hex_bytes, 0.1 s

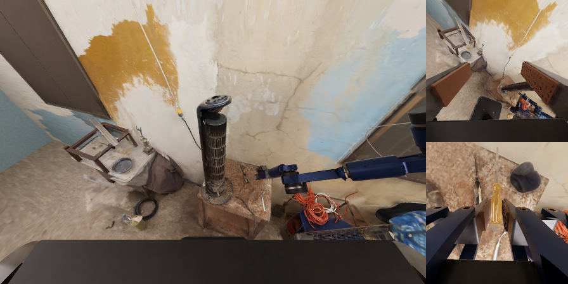R 278 769 467, -5 90 42, 99 0 11, 17. L -487 67 266, 7 67 74, 83 -45 33, 75. Base. Camera 858, 0 71 71, 100 0 0

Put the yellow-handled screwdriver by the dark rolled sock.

80581983781B8007D8FFF800800800800800800012800800800
